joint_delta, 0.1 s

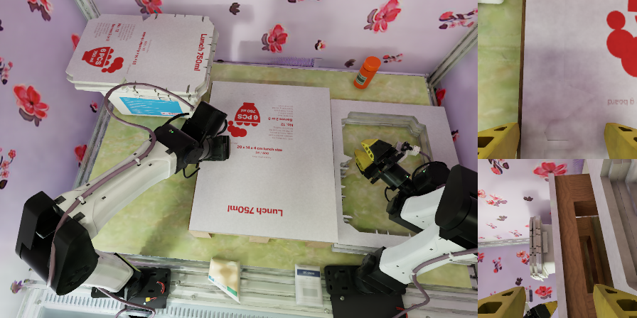R joints -32 104 18 76 -68 84, 335 -326 114, 80 60 -6, -7 -1 -100, 46. L joints -36 94 72 -39 -11 -30, 342 91 130, 48 -12 -87, -9 -99 9, 58. Camera -6 10 803, 41 1 -91, -1 -100 -2

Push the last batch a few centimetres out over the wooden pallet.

R500500500500500500499 L489509508527560486499
